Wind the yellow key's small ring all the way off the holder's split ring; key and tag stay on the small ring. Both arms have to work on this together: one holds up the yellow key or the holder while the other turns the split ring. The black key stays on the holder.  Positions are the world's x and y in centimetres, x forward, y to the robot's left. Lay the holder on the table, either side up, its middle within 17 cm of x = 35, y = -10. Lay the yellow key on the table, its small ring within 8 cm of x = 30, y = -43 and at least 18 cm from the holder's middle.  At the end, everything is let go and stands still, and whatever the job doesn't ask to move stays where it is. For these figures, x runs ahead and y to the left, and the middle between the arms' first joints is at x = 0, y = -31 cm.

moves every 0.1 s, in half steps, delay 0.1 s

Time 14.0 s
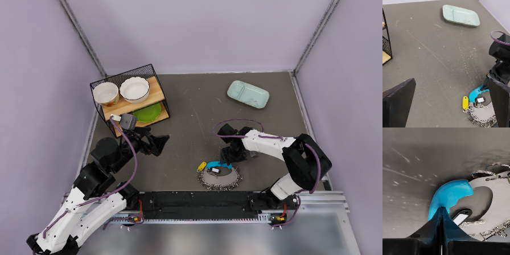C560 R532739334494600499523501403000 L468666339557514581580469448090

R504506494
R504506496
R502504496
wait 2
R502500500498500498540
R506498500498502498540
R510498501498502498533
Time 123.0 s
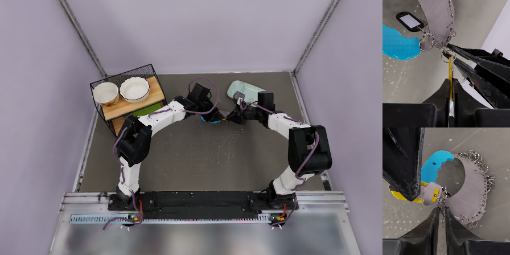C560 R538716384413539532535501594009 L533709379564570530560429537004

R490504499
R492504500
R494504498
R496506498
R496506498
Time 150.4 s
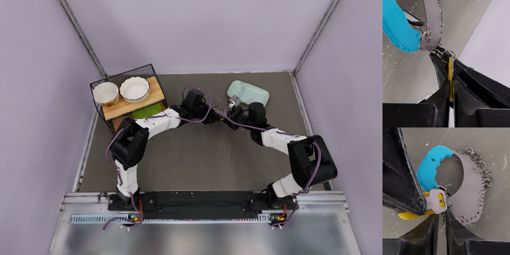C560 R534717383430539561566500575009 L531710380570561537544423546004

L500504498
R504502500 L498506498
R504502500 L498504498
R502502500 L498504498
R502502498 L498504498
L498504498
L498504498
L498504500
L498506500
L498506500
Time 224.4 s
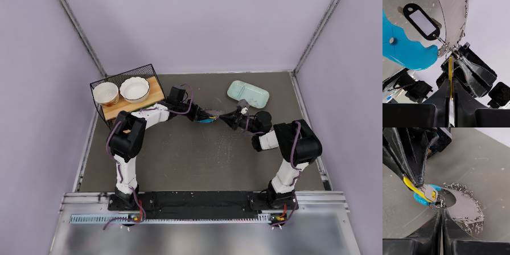C560 R530711383414500551551501586002 L520710381587549512533426559004

L492498506548536497497
L490498505548534497497
L490502505546534497497
L488506501546534497497
L488508503544534498497
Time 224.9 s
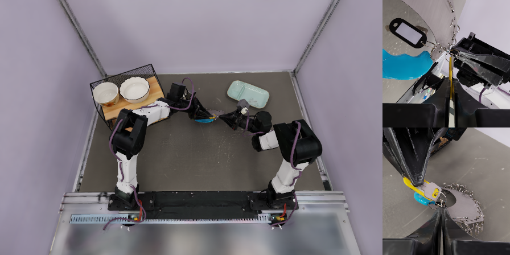C560 R530711383414500551551501586002 L520710382590544506540413529004

L488508503544534498497
L488504503532526498497
L488504501520516499497
L488504501510508501497
L490504501504504500497
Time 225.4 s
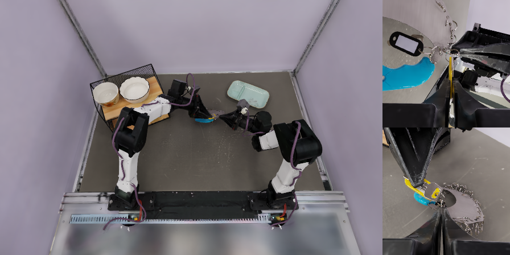C560 R530711383414500551551501586002 L520710382591542501542409504004

L492502504
L492500506
L492500506
L496500504
hold
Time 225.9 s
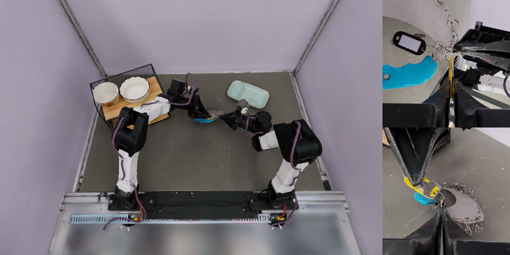C560 R530712383414500551551502586002 L519711382591542500542409502004

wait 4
L498500504
L496498506
L492498506
L490496505
L488498505
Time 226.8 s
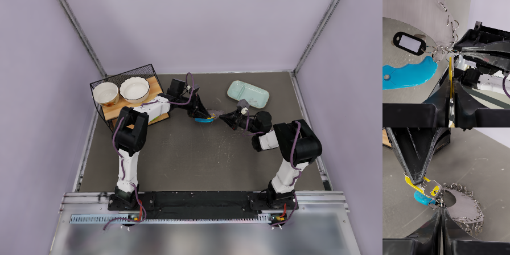C560 R530711383414500551551501586002 L518710382591542499542409502004

L486500507
L488500507
L490500507
L490500507
L492500508
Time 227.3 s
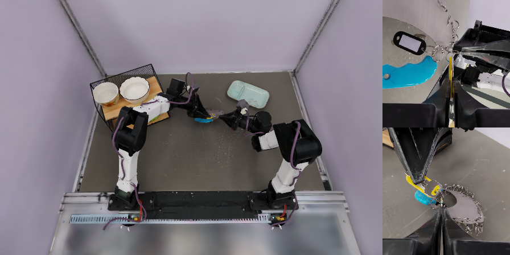C560 R529711383414499550550501586002 L518710382591542499542409502004

L492500508
L492500508
L492500508
L494500508
R502502502 L494500508
R504502502 L494500506
R504502502 L496500506
R504502502 L496500506
R504502502 L496500506
R504502502 L498500504
R504504502 L500498504
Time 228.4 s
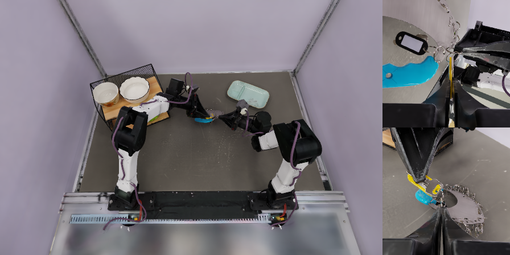C560 R529711383413499550550501587002 L517710383591542499542409502004

R504502502 L498502504
R504502502 L498506504
R504502502 L498508504
R504502502 L496510504
R504504502 L496514502
R504502502 L496516502
R504502502 L496516502
R504502502 L496516502
R504502502 L496516502
R504502502 L496516502
R504502502 L496516502
R504502502 L496516502
R504502502 L496516502
R504502502 L496516502
R504502502 L496516502
R504502502 L496516502
R504502502 L496516502
R504502502 L496516502
R504500502500502502499 L496516500
R506498502502502504499 L496516500
R506496502504502506498 L496516500
R506494500504502508499 L496516500
R506490500505502510499 L496516500
R508488500505502510498 L498514500
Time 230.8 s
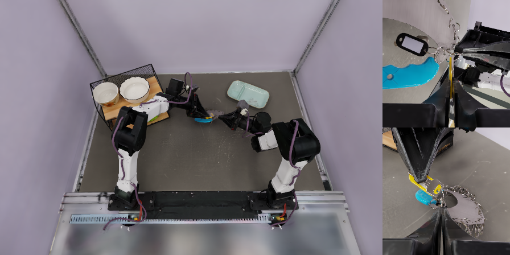C560 R528711383413498550550501587002 L517711383591542499542409502004

R508486502506502508499 L498512500
R508484502506502506498 L498510500
R508484502506502504499 L498510500
R508484502506502504499 L500508500
R508484502506502504499 L500508500
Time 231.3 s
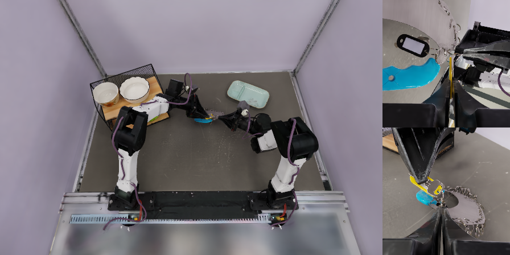C560 R528712382413496550550503587002 L517711383591541499541409501004

R508486504506502502499 L500508500
R508486504506502502499 L498508500
R508486504506502502499 L498510500
R508486504506502502499 L498508500
R508486504506502502499 L498508500
R508486504506502502499 L498508500
R508486504508502502499 L498508500
R508484504508502502499 L496512500
R506482504508502502499 L494516498
R508480504506502502499 L492520496
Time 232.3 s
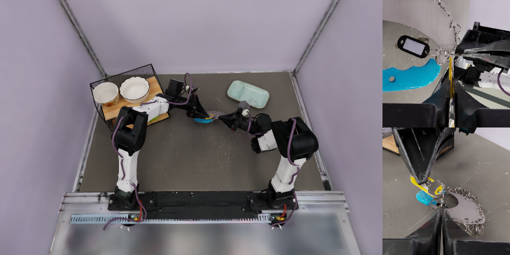C560 R529711382414495550550503587002 L517711383591540499540409500004

R508478504506502502498 L492524496
R508478504506502502499 L492520498
R508476504508502502499 L492518498496498506497
R508476504508502500499 L492516498496498506497
R508476504508502500499 L492516498496496506497
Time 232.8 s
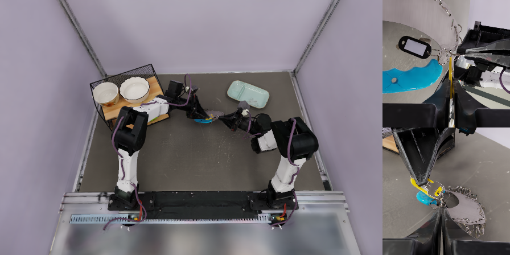C560 R528712382413496550550504587002 L516712382592540499540408499004

R508476506508502500499 L492516498496496506497
R508474506510502501499 L492516500496496506497
R508472506510504503499 L492512500496496506497
R508472506512504503499 L494512500496496506497
R508472506512504503499 L494512500496496506497
R508472506512504503499 L494512500496496506497
R508470506512504503499 L494512500496496506497
R508470506512504503499 L492512500496496506497
R508476506510504501499 L502498498496496506497
R508480508510504499499 L512486497496496506497
R506486506508504496499 L514480495496496506497
R506490506506504494499 L517472491494498506497
R506490506506504496499 L519470487496486504497
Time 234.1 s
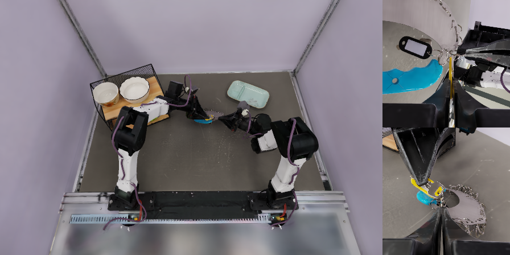C560 R528712382413496549549505587002 L516713382592540499540408500004

R506488506508504496499 L521466485496474504497
R504484506508502498499 L523462483500462502497
R504480508510502499499 L525454483502458500497
R503478510512504499499 L529452490504456498497
R505478510512504499499 L532452492502454496497
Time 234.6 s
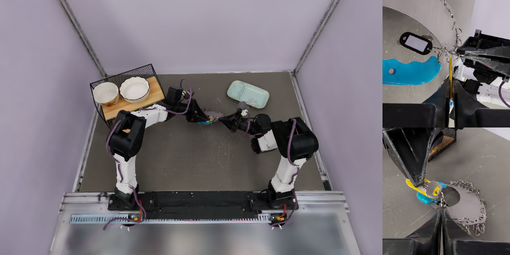C560 R529714381413498549549506587002 L517714380589544514543410510004

R505478510510504499499 L534450492504456496497
R503478510508504498499 L537448490504456494497
R502482508506502500499 L535450490504468494497
R500488506 L535456488504470494497
R498496502 L535460486502468494497
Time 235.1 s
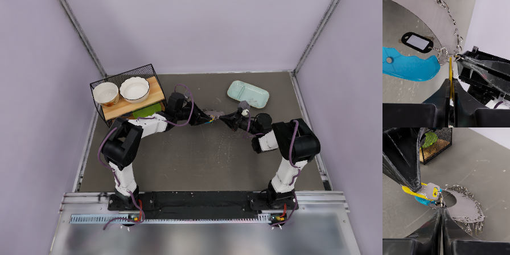C560 R530711382414497551551502586002 L519712380582545536541411520004

R496498500 L533460482504474494497
R494498500 L529460484504482492497
R494498500 L525460485504490492497
R494498500 L527460483504498492497
R494498498 L527460479504502492497
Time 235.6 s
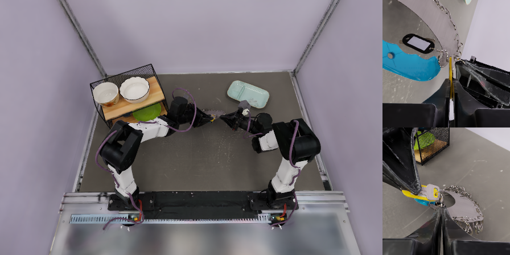C560 R530711383415497552552501585002 L520712381575546547538411525004

R494500496 L527462477504502492497
R494502494 L523466479504502494497
R494504494 L519472483502504494497
R494504494 L511482491502504496497
R496504494 L502492498
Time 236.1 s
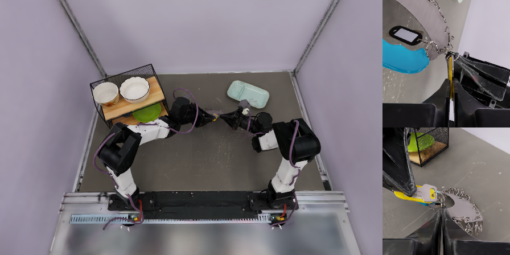C560 R530710384415496552552501585002 L522707379576543549536410524004

R496504494
R496504494
R496504496
R496504496
R498504498 L502498498
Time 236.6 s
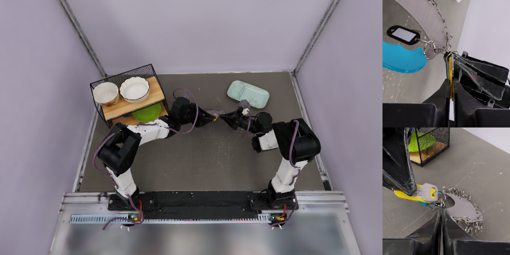C560 R530710383414496552552501586002 L523707379576543549536410524004

R500504498 L502498498
R500504498
R500504498
R500504498
R500504500
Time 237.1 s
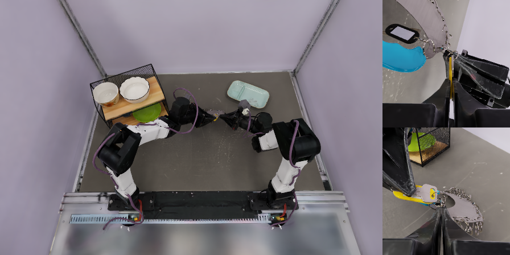C560 R530710383414496551551501586002 L523707378577543548536410524004

R500504500
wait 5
L502498504
L504498506
L504496506
L506496508
R500500498500500500514 L506496508
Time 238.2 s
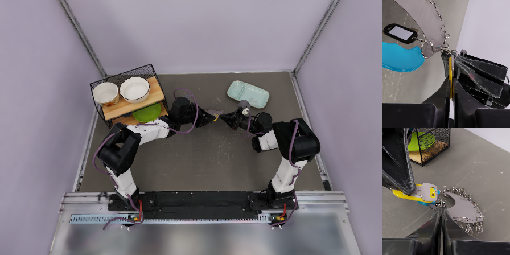C560 R530711383414496551551501586002 L523707379577543548536410524004

R500500498500500500508 L504500506
R500502500500502500507 L504502504
R500504500 L502504504
R502504500 L502504504
R502506500 L502504504
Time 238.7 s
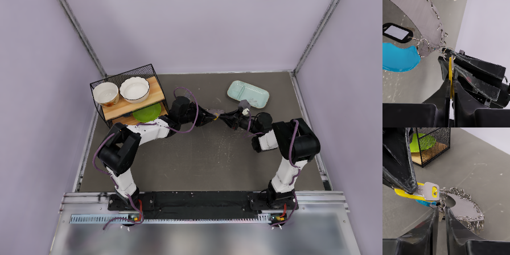C560 R530710383414496551551500586010 L523706379577542548535409523004

R502506498 L502506502
R500506498 L500510500
R502504498 L500514500
R502504498 L500514500
L500510500
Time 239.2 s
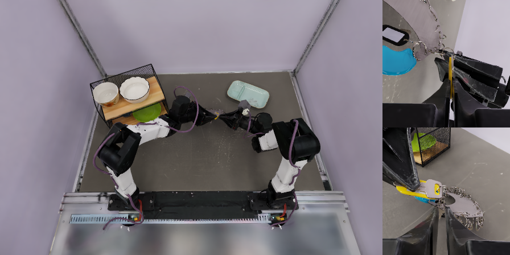C560 R530711383414496551551501586010 L524706380577542548535409522004

L500504500
hold
hold
hold
hold
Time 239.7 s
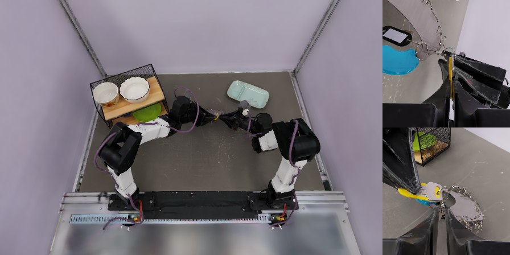C560 R530711383414496551551501586010 L524707379577543548536410524004

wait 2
R498500502493498486500 L498498502500510498497
R496500502485496473500 L496498502500522498497
R496496504478494461500 L496498502500534498497
R494486508480492455500 L490502503500538498497
R494498504475492451500 L488506499500542498497
R496524494465492448500 L488510491498544500497
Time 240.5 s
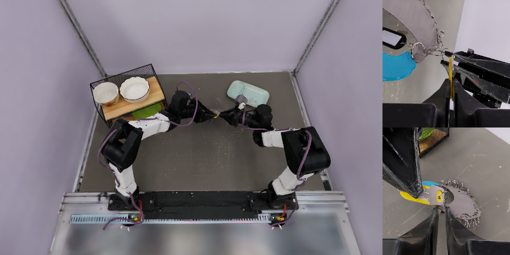C560 R529708385414512550551498586010 L524705382583541538537409517004

R499534486461494446500 L491512487496546500497
R501526482463492446500 L489512485496546500497
R503516478467492446500 L487512485494546500497
R505510476469490446500 L487510483494546500497
R505510476476492461500 L489510479494536500497
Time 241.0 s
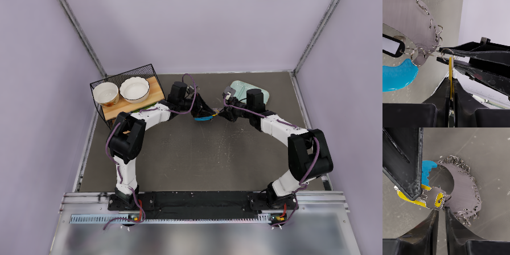C560 R528710387422544544549499587010 L523705384590540519540408506004

R507516476481492475500 L489514475492524500497
R507518474485494485500 L490516471490516499497
R503510482490494491500 L491512477490510499497
R499498490496494496500 L491510483490506499497
R494490496 L491510485492506500497
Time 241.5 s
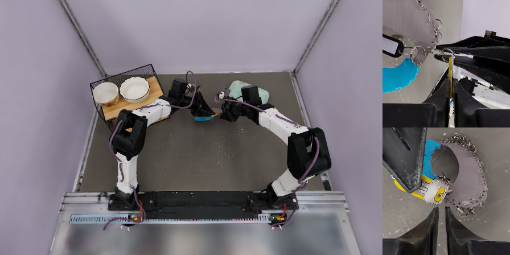C560 R530713384429559538548501588010 L523705383591540509540408502004

R492486498 L493510490492504500497
R492486500 L492510494494502500497
R494492498 L494508496
R496496498 L496506498
R496498498 L498506498
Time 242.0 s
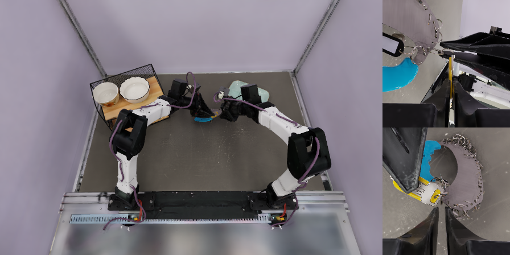C560 R530712384429560537546500589010 L522706381592539506539408503004

R496498500 L498506498
R496496500 L498506498
R498496500
R498498500
hold
